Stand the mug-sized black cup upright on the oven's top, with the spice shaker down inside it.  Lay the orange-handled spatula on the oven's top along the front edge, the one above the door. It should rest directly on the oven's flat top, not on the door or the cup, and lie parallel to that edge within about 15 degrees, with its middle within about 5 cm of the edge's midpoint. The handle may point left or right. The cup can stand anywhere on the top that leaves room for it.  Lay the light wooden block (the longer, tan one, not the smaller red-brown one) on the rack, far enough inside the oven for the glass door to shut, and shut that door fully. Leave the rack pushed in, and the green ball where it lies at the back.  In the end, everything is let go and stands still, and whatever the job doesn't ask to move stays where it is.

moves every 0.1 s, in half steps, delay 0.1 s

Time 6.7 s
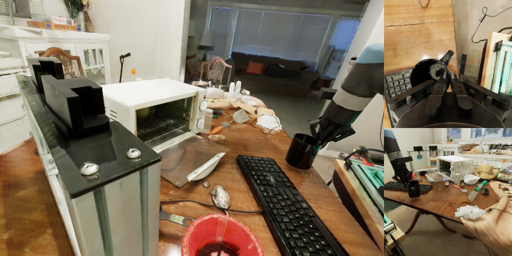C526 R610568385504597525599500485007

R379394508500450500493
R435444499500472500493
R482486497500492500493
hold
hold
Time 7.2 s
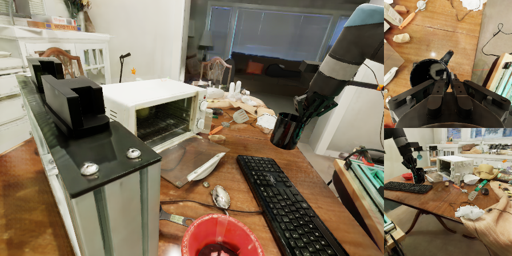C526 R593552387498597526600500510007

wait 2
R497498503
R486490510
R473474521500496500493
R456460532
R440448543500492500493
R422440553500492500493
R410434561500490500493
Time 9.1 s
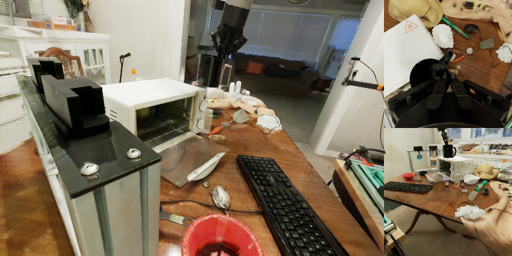C526 R524517422492596525595500532007

R355488524500486500493
R364496514500486500493
R372502506500488500493
R385508500500488500493
R396512496500490500493
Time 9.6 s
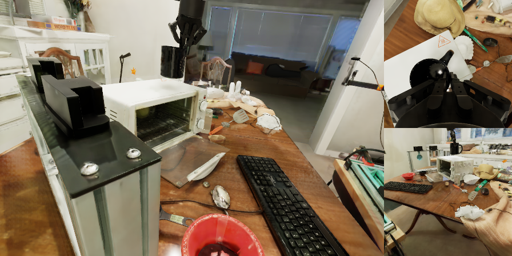C526 R492515426489597524591500542008

R412514493500490500493
R426514491500492500493
R443514490
R457512490500496500493
R473508494
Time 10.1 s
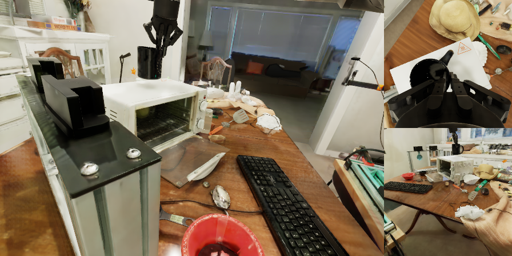C526 R474517425487596523588500548008

R489504497
hold
hold
hold
hold
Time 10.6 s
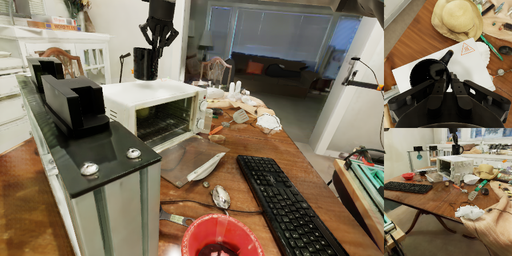C526 R472518424487597523588500548007

R500510500
R499522498
R499530498
R499528498
R499520498
R499514498
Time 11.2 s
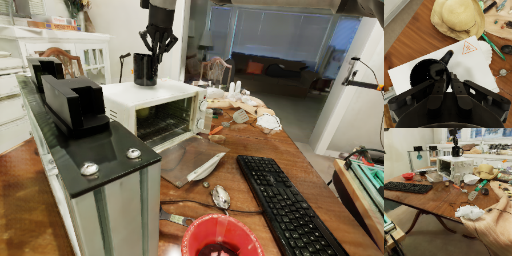C526 R472523424487597523588500548007

R500506500500500500523
R500502500500500500523
R500500500500500500523
R500500500500500500511
hold
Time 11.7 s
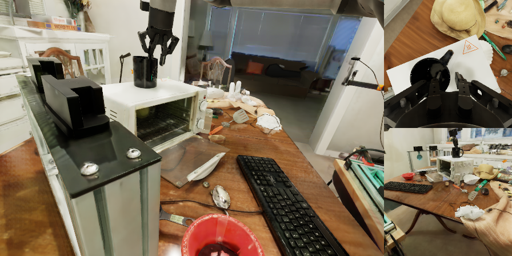C526 R472524424487597523588500548030

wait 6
R500488500
R500476500
R500468500
R500472500
R500472500499500498520
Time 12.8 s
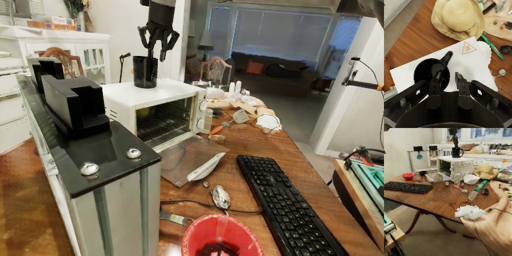C526 R472520424487596523588500548030

R500472500499500498520
R500470500500500500518
R500482500500500500505
R500492500
hold
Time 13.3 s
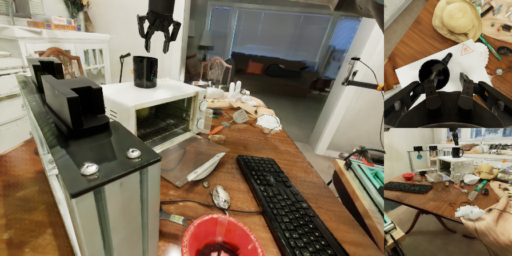C526 R472514424488597523588500548050

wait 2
R504502501
R514502506498494499500
R531500512495486497500
R548496521493478496500
R563496522493472496500
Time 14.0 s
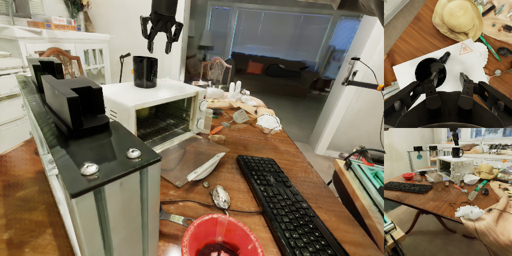C526 R475515425488597520585500553050

R577496525491468499500
R588496521489464499500
R598498520490460501500
R603500515490458501500
R607502509491458505500
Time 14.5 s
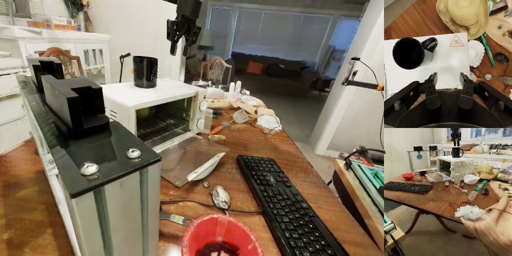C526 R493516429486599508567503575050

R607502501489458505500
R605506495490458509500
R598506491493458511500
R592508486495462512500
R581508484497466511500
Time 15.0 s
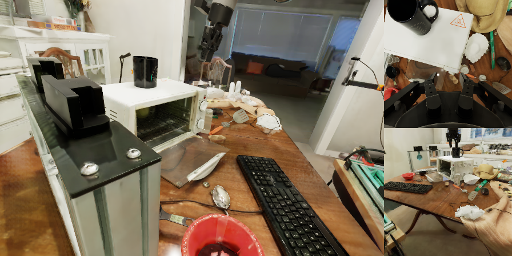C526 R516518428479598495538513592050

R570508483497472511500
R558506484497476511500
R545504488499482509500
R527502494499490504500
R512498498
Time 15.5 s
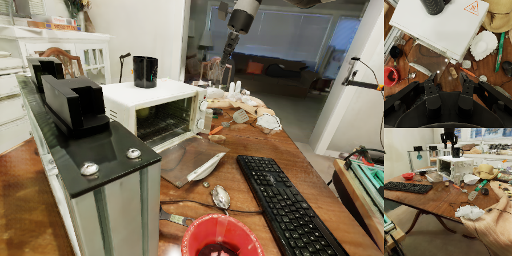C526 R530520424474596488517517597050

R504498501
R502498501
R502496501
R502496501
hold
hold
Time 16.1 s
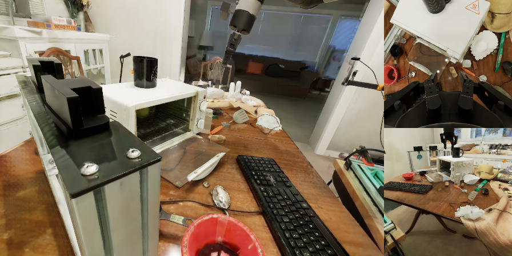C526 R531520424474596488516517597050

hold
R499506502501496502500
R495524512500490506500
R491550524499480511500
R486578538498470515500
R484598545500462519500
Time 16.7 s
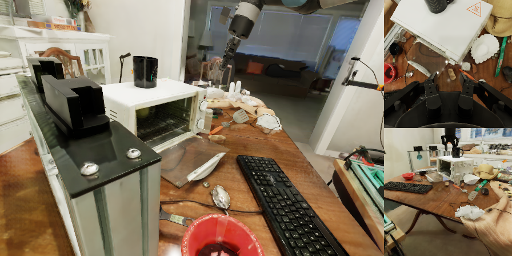C526 R530525427470594486507517598050

R485610548501458525500
R489616547504456528500
R495618545505456530500
R500614542507458529500
R502602535507462529500
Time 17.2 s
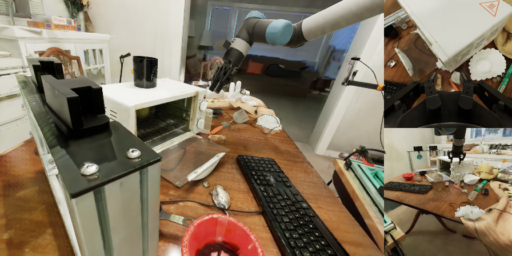C526 R527549438457587476471512595050

R504588528508470525500
R506568519506476521500
R505546511505486511500
R503524503502494506500
R500512500
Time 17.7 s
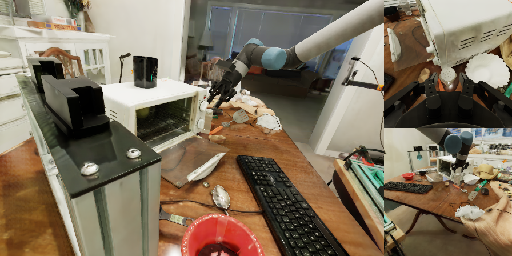C526 R528564443449581472452500588050

R499508498
R500508500
R500506500
R500506500
hold
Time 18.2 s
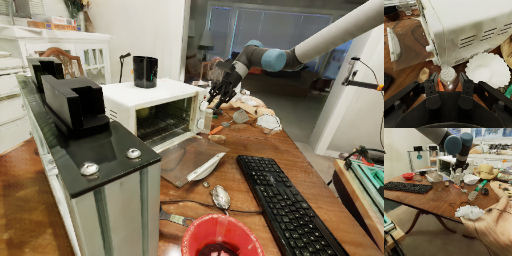C526 R528564443448581472452500588050

hold
hold
hold
R495508497500500500506
R492516494500500500506
R489520491500500500505
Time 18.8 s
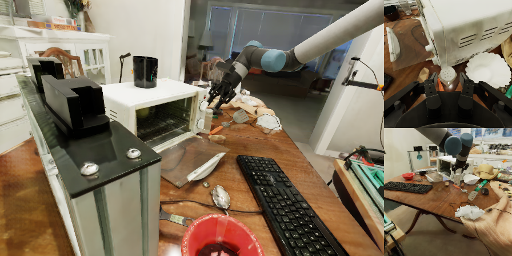C526 R528565443448581471452500588053

R489518491
R489516493
R491516492
R494512494
R494510494
